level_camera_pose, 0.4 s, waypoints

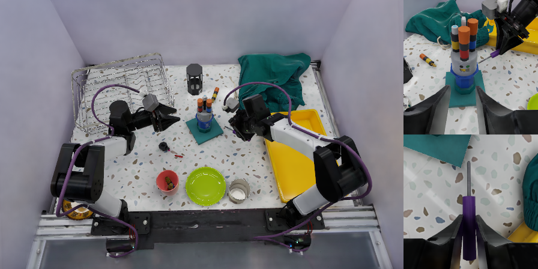R 142 884 504, -39 80 46, 66 -10 74, 17. L -99 778 519, 92 3 40, 40 -1 -92, 31. Camera 961, 0 87 49, 100 0 0
R536721376461580546566490574017 L475694380592503540540499408031

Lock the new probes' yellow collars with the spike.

R535714378444581520534500594000 L475693380592502539539500408032
